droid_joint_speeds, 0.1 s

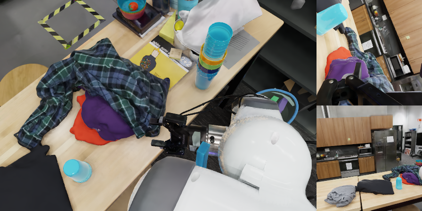R joints -51 16 -28 -143 73 82 -46, 267 304 212, -52 85 -12, 32 32 89, 88. Camera 123 149 909, 30 26 -92, 65 -76 0

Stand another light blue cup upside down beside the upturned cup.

[-0.20, 0.16, -0.04, 0.30, -0.01, -0.27, -0.38, 0.00]
